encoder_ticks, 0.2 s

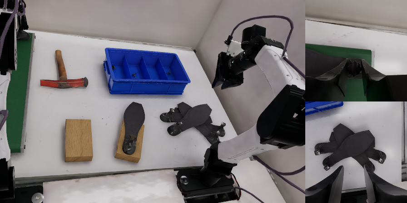R joints -18 72 69 -56 -5 -8, 269 -380 204, 48 -8 -87, -17 -99 -1, 35. L joints 1 138 110 0 3 -9, 655 303 99, 88 -2 -48, 6 -98 16, 21. Camera -267 192 715, 61 -39 -69, -25 -92 30
1839,2869,2838,1409,1996,1962,35,2060,3615,3301,2050,2077,1944,21

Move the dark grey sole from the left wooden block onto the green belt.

1839,2869,2838,1409,1996,1962,36,2061,3612,3294,2030,2076,1945,0
